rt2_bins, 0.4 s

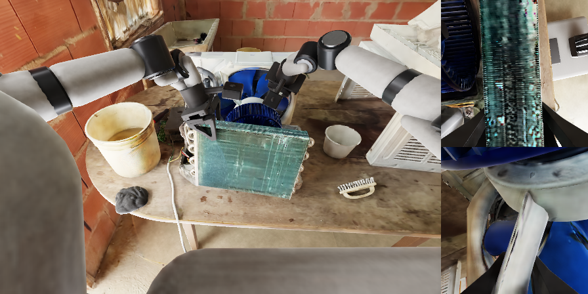R 684 -116 229, 47 3 -88, 43 86 26, 23. L 484 84 243, -14 -38 -92, -98 19 7, 43. Base. Camera 60 59 612, 70 2 -71, 0 -100 -2

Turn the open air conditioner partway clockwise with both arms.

0 128 128 128 128 127 129 255 127 128 128 128 128 128 255 127 144 122
